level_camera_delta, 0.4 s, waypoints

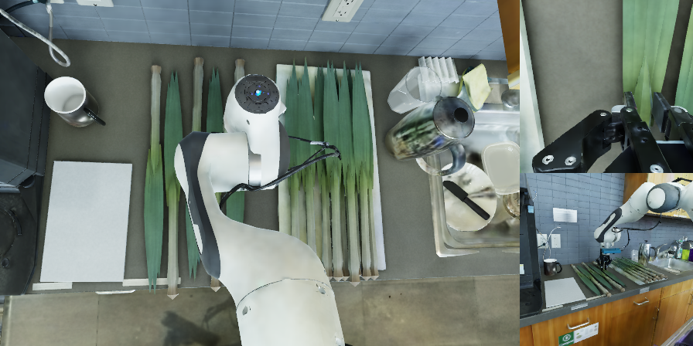R 64 849 214, -1 100 0, -100 -1 2, 23. Camera 998, 14 97 18, 99 -14 0

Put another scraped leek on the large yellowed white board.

R504435499499504499477
